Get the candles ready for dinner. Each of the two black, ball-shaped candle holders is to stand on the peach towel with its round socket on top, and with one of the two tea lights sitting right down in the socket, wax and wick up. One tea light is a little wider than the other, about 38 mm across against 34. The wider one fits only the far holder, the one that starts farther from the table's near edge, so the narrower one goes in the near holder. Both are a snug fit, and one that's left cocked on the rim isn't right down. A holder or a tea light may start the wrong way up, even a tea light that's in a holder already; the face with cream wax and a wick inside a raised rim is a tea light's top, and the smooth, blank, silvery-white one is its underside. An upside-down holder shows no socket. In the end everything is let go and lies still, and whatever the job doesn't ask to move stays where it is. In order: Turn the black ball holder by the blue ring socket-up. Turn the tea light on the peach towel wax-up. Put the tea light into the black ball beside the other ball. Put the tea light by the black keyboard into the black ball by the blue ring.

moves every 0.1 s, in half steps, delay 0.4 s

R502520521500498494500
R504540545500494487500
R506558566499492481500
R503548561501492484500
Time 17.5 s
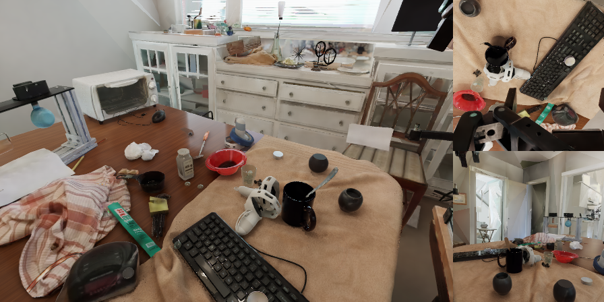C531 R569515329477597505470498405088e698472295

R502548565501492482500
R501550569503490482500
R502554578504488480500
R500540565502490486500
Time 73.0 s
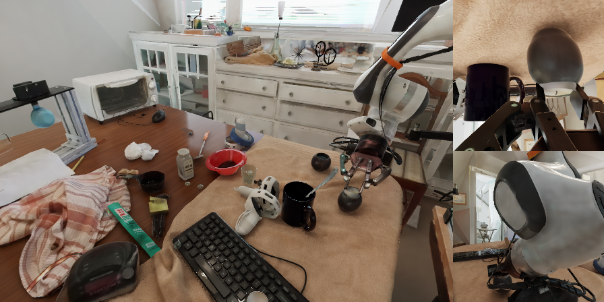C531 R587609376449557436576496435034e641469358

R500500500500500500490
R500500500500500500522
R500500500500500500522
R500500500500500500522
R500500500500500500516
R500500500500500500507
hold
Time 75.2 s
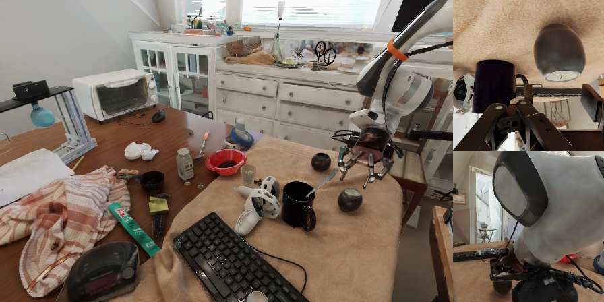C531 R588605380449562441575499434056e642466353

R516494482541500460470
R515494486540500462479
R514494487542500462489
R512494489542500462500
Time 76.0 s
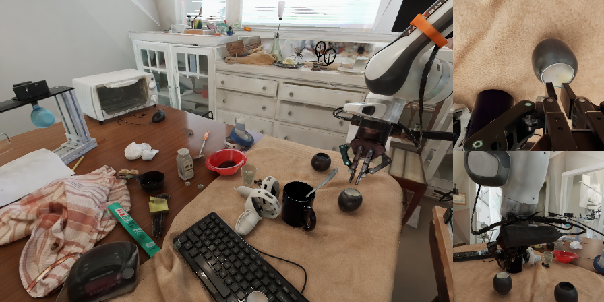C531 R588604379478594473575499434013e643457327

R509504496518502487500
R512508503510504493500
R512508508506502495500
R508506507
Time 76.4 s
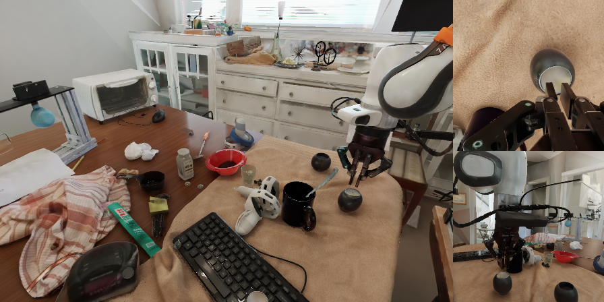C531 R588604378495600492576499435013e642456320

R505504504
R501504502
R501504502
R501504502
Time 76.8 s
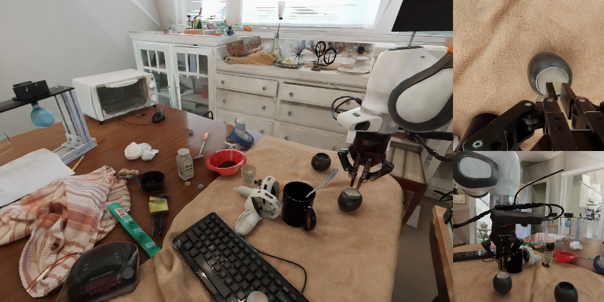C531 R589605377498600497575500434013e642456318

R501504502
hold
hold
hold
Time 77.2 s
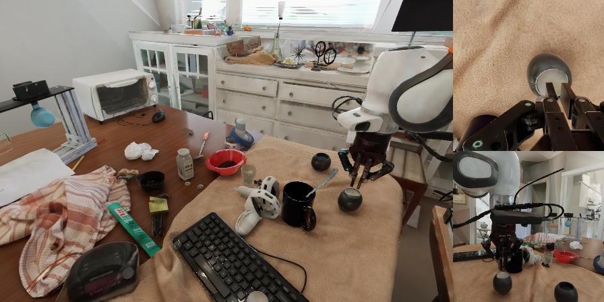C531 R589605377499600498575500434013e642456318

hold
hold
hold
R498506501
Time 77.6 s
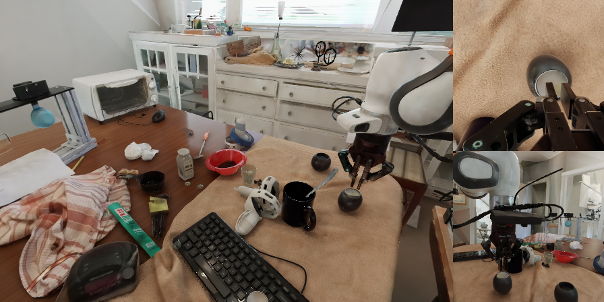C531 R589606378500600498575499434013e642456319

R497516503
R497522503
R498526501
R498530499
R496530499
R496528499
R499524498
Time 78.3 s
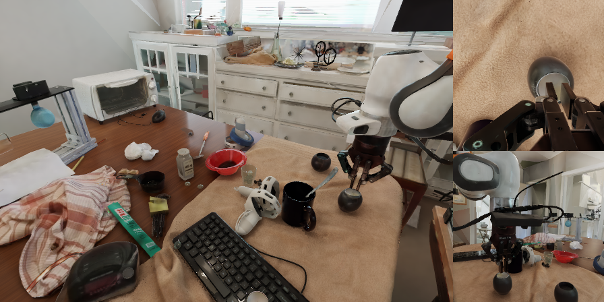C531 R589607378500600499575500434013e641456321

R500528492
R503532490
R504538487
R504540485
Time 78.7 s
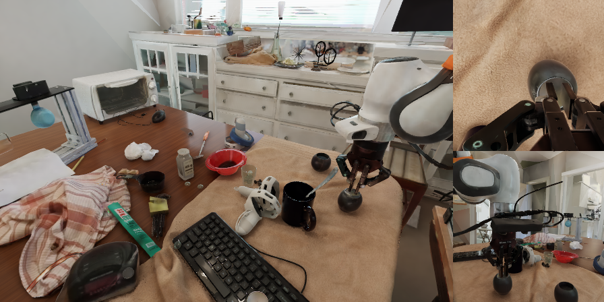C531 R589610378500600499575500434013e640457325

R505540483
R505540483493502502500
R505538483493502502500
R505538483493502502500
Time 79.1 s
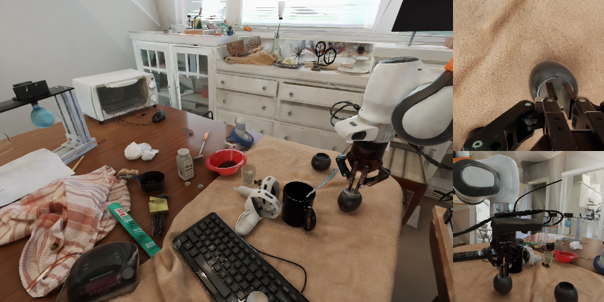C531 R589611379500600501576501435013e640457325

R506538481493502502500
R506538481491502502500
R506538481491500502500
R506538481491500502500
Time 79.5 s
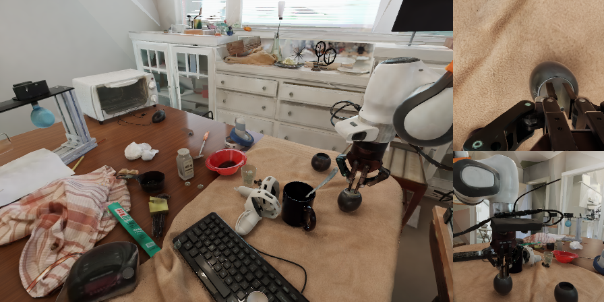C531 R589611379500600502575501434013e640457325

R500518485491500502500
R497496489491500502500
R497486489491500502500
R499474489492500500500
R500438465494504498500
R501402440496508499500
R492386408498510499500
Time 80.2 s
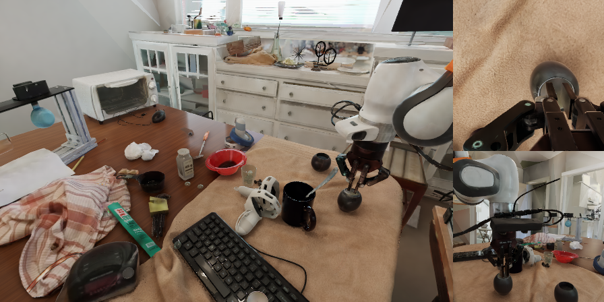C531 R589610379499600502575502433013e640457324

R488382384502510501500
R486404377504512499500
R485428381504514499500
R484446391502514501500
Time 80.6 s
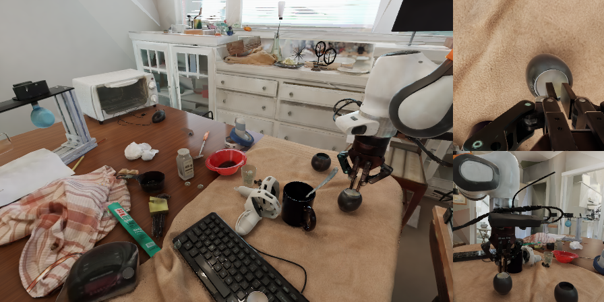C531 R588605376500600498571499430013e643456318

R473466400499514502500
R461478405498514501500
R452486407498514501500
R443494410496514501540
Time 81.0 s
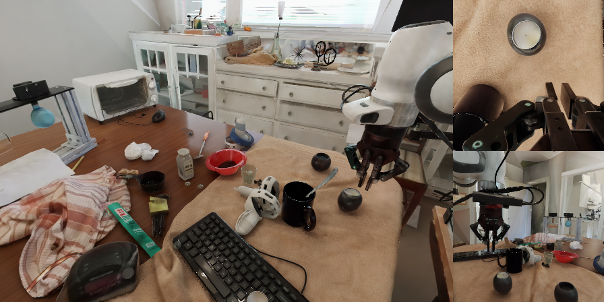C531 R584593361501600500568499426013e652457297

R432496413496514501540
R423500415493514502540
R437502431491510502540
R431506436491510502536
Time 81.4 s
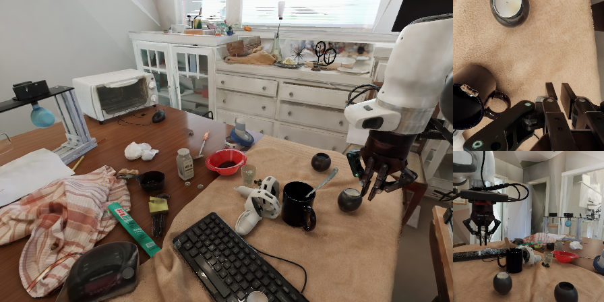C531 R578591349501600502563501422015e657459291

R422512438491512504527
R411514434491512502518
R427512450493510502509
R426514453494510500500
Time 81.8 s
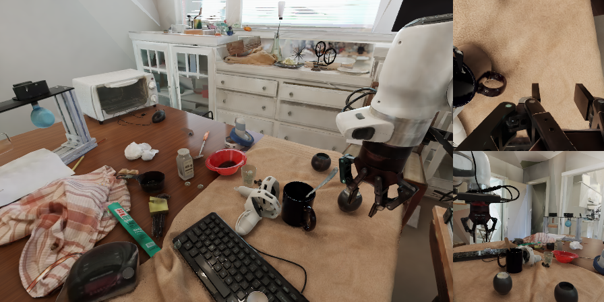C531 R570591340502600504558502419047e654459292

R421516456494510500500
R412518451494512498500
R427514458494508498500
R422516454492510500500
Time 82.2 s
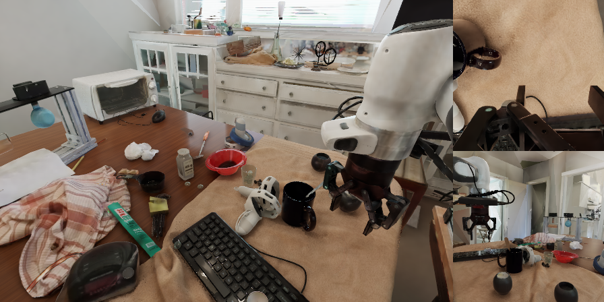C531 R560593333501600503553502415070e648457297

R418516451494510500500
R409518446494512500500
R427514451492510500500
R425516451490510499500
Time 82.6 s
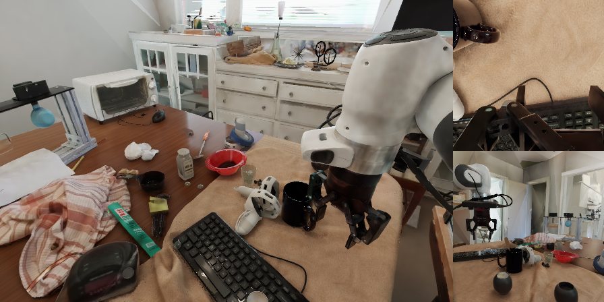C531 R550595327501600503549502413070e640457305

R421518450490512499500
R416520446492512498500
R435518452493510496500
R439524453496510493500
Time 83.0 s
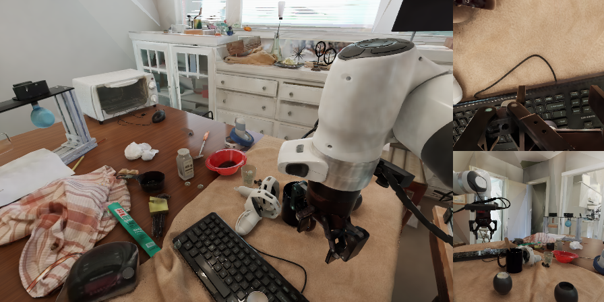C531 R540597322501600504545503411070e631458318

R441524460498512491500
R442524462500512492500
R449524466501510490500
R458524473501510490500
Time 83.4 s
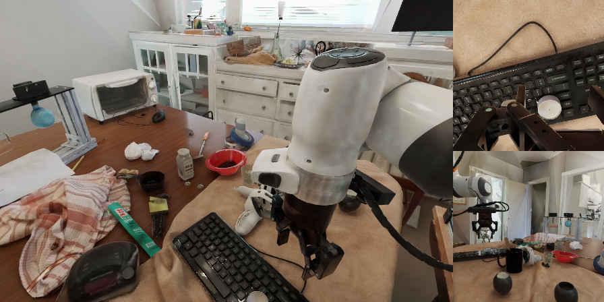C531 R529599315498600501540502408070e622462330

R466524480501508490500
R473520484502508492500
R481516488502506492500
R490516493504506493500
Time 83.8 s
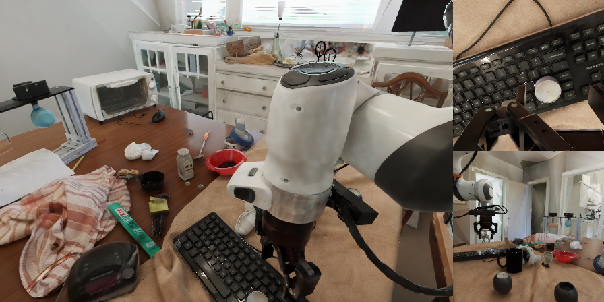C531 R520602310499600500535501406070e614468335

R497518497504506493500
R502520501506506493500
R504522501504506493500
R502520501504506493500
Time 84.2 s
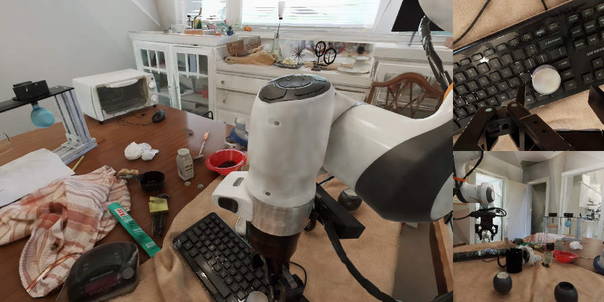C531 R516605307499600499530499405070e609471337

R500514500504504493500
R500508500504502495500
R501504498506500495500
R502502499506498495500
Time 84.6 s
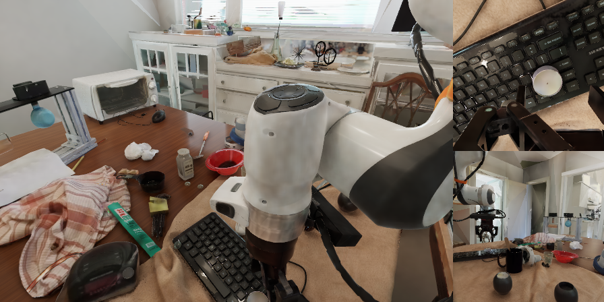C531 R516607307500600499527499404070e607473337

R502502499506498495500
R502502501504498495500
R504500501504500495500
hold
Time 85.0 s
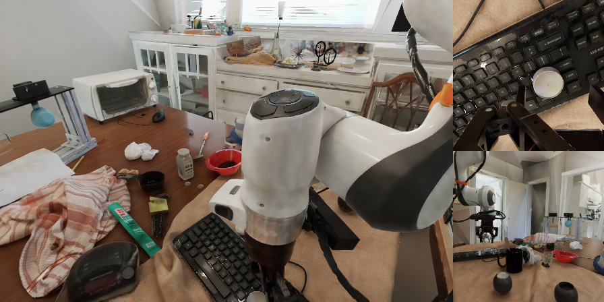C531 R515609307501600499525499403070e606474337

hold
hold
hold
hold
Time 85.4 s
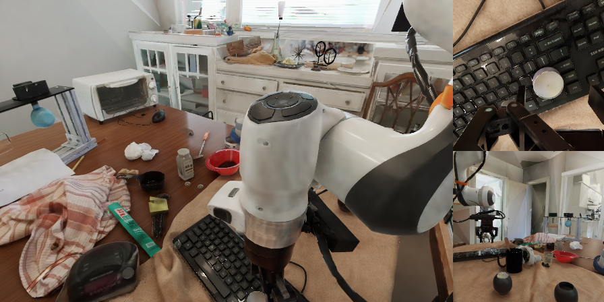C531 R515609307502600501526500403070e605474337

hold
hold
R492522500
R480544503501500498500
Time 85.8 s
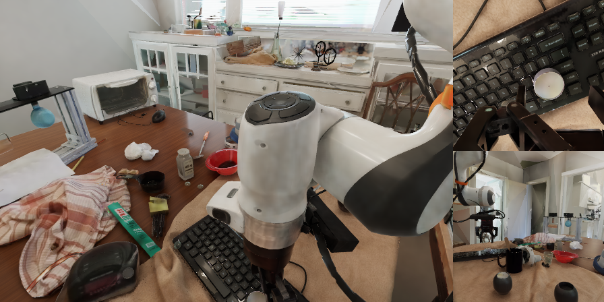C531 R516609307503600502526501403070e604474336

R481556501
R482560499
R486550498
R485538500
R487522500
R492510500502498507500
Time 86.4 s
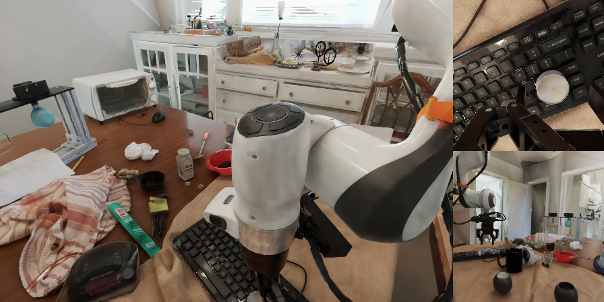C531 R515613308505600502525500403070e602476337

R492504500502498507500
R490502497502498507500
R490502497500498506500
R492502500500498506500
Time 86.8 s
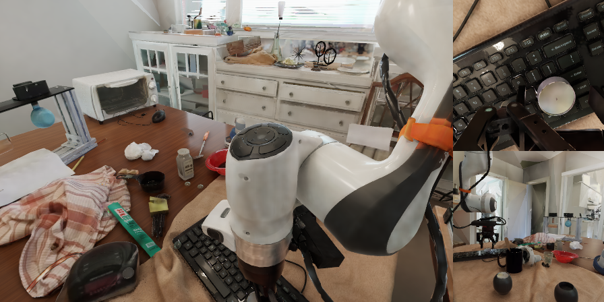C531 R515619308507600502525500403070e598480338

R491502502500498506500
R491502502500498506500
R494502500500498506460
R496502499501498504460
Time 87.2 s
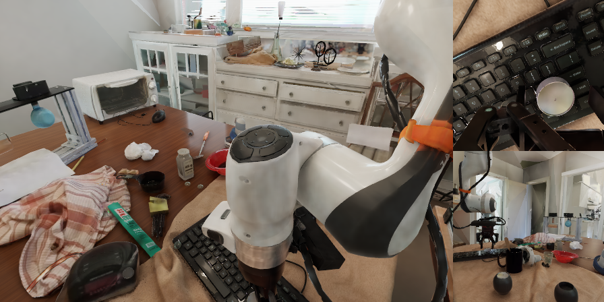C531 R515619308507600502525500403070e598480337

R501502498499498502460
R505504497500500500460
R504502499500500500460
R504502499500500500461
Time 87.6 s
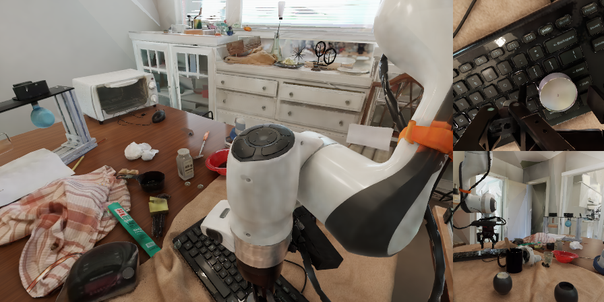C531 R514619308505600502525501403062e598480337

R504502499500500500463
R504502499500500500463
R504502501500500500463
R504500501
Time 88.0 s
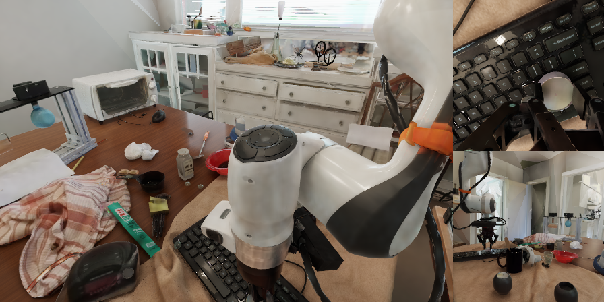C531 R514619308504600502526501403037e598480337

R504500501
R504500501
R504500501
R513468506
R524434511498500499490
R548422522
R568416537496502499490
R581426544
R592438548
R597446547
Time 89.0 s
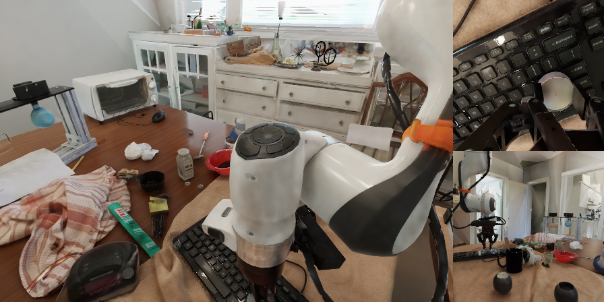C531 R514617308503600502525501403037e600478337

R599450548498496499490
R577458537
R576460539
R578460540500496500490
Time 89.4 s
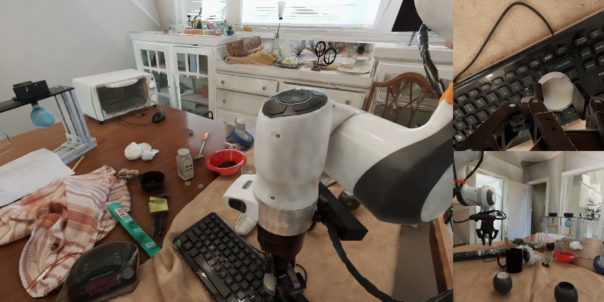C531 R523609313504600500523499403037e610470336

R587458544
R571462542
R574462545504496501490
R579462544
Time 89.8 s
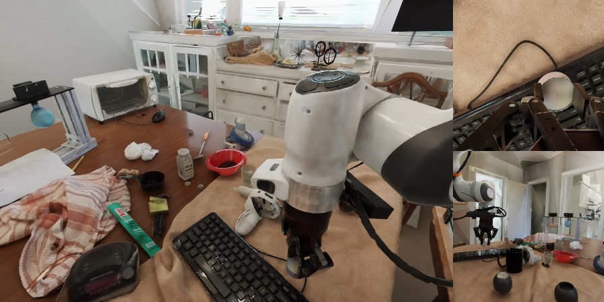C531 R534605318505600498522497403037e620464331

R587460546501496502490
R569464541
R573462544504496501490
R577462543
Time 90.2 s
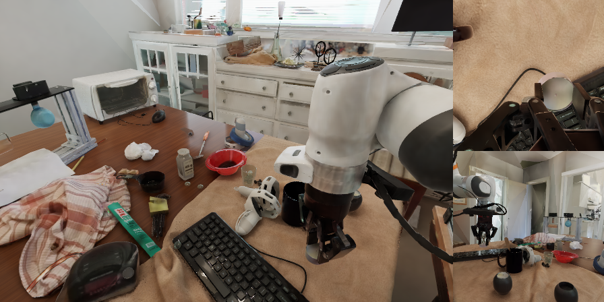C531 R545602323505600497521495402037e629459322

R586462542
R569466528
R568464530498494499490
R569466535496494499490
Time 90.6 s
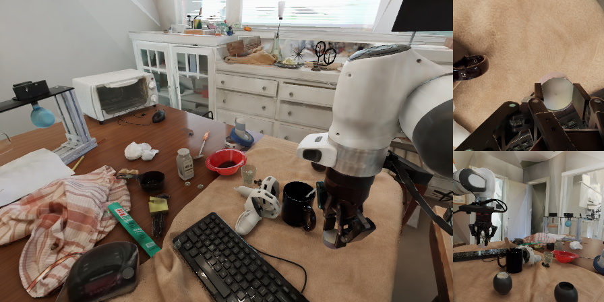C531 R555599330504600497520496402037e638457310

R577466543494496498490
R558472530494496498490
R555474533494494498490
R554474537494494500490
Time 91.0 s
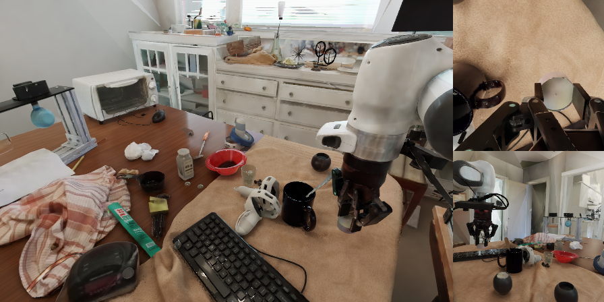C531 R565597338504600498520497402037e645456302

R561476549494494500490
R549478539494494498490
R546480549494494498490
R543482560495494496490
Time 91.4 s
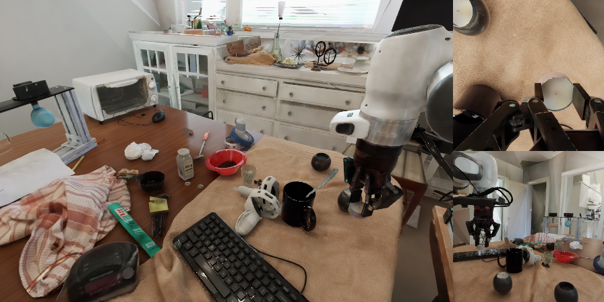C531 R574594345505600498519497402037e651457298

R545484576495494496490
R537486559495494496490
R528488562493494496490
R517492570493494496490
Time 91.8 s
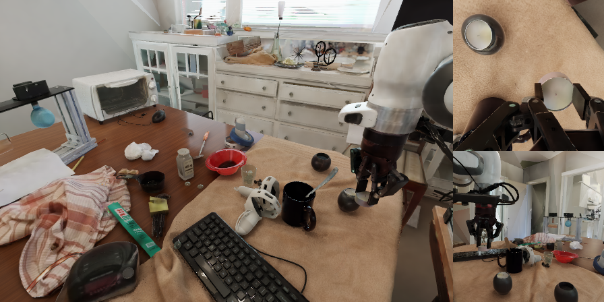C531 R580593353504600496519496402037e653457297

R513492583491494495490
R506494566490494497490
R498500570488494497490
R492502577488492497490
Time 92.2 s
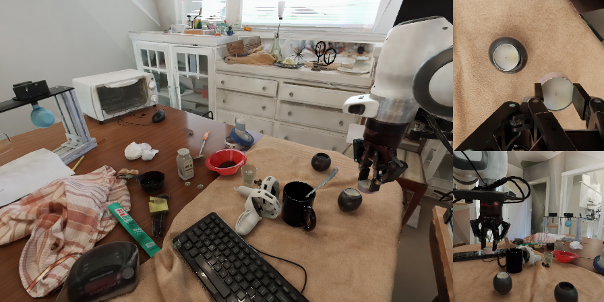C531 R586592363504600497518496402037e652457299

R488502590490492497490
R487502573490494499490
R485504579490494499490
R484506585490494499490
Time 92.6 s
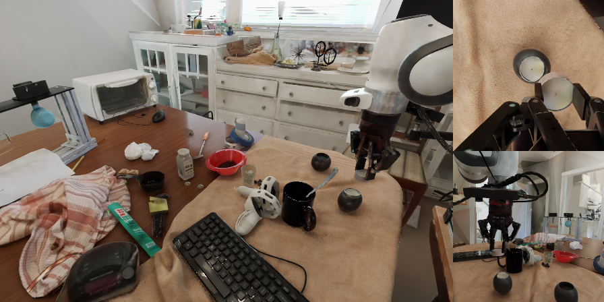C531 R588592374505600497517496402037e649456305

R480506596490494499490
R483506578490494499490
R483506580490492499490
R484506585488492497490
